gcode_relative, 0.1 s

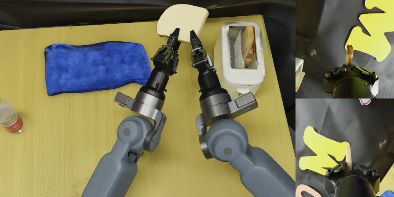R 619 -124 350, 99 15 -3, 4 -41 -91, 13. L 640 -91 336, 86 -45 24, -5 41 91, 11. Camera 116 29 1195, 37 -3 -93, -7 -100 0

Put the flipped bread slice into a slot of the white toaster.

T1 G91 G1 X0.0 Y0.0 Z0.0 A0.0 B0.0 C0.0 S9.0
T2 G91 G1 X0.0 Y0.0 Z0.0 A0.0 B0.0 C0.0 S9.3
